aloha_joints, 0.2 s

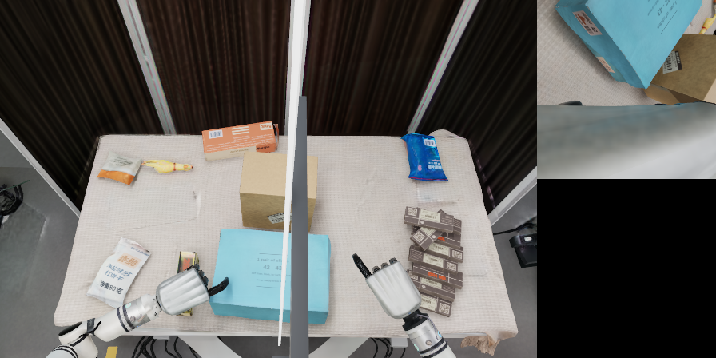R joints 9 -78 -2 -99 -115 87 -47, 296 -184 198, 46 48 -74, 51 54 67, 91, tips -23 70 139, -33 146 144, -31 76 88, -43 78 70, -59 76 60. L joints -3 -97 -44 -56 -2 -82 181, 281 179 119, 37 -45 -82, 15 -84 53, 84, tips 2 74 137, 15 143 150, 19 75 87, 34 77 76, 49 78 63. Camera -33 17 1200, 49 2 -87, 3 -100 -1
[-0.049, -1.695, -0.769, -0.975, -0.026, -1.437, 3.165, 0.81, 0.002, 0.074, 0.137, 0.015, 0.143, 0.150, 0.019, 0.075, 0.087, 0.034, 0.077, 0.076, 0.049, 0.078, 0.063, 0.164, -1.367, -0.029, -1.727, -2.009, 1.515, -0.828, 0.86, -0.023, 0.070, 0.139, -0.033, 0.146, 0.144, -0.031, 0.076, 0.088, -0.043, 0.078, 0.070, -0.059, 0.076, 0.060]

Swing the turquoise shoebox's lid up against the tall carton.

[-0.045, -1.839, -0.769, -0.808, -0.035, -1.564, 3.221, 0.86, 0.002, 0.075, 0.137, 0.015, 0.143, 0.150, 0.019, 0.075, 0.087, 0.034, 0.077, 0.076, 0.049, 0.078, 0.063, 0.186, -1.444, -0.042, -1.694, -2.059, 1.476, -0.908, 0.85, -0.023, 0.070, 0.139, -0.033, 0.146, 0.144, -0.031, 0.076, 0.088, -0.043, 0.078, 0.070, -0.059, 0.076, 0.060]
